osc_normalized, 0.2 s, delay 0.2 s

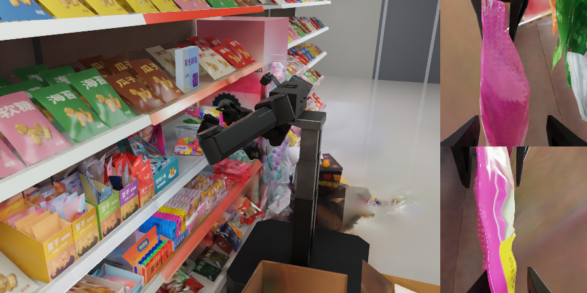R 330 19 139, 49 83 28, -38 -8 92, 26. L 331 127 127, 46 -88 14, 39 6 -92, 52. Camera -393 1723 644, 36 -87 -34, -92 -38 0

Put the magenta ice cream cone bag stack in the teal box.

[0.002, -0.002, -0.003, 0.000, 0.000, 0.000, 1.00, 0.002, 0.004, -0.002, 0.000, 0.000, 0.000, 0.30]
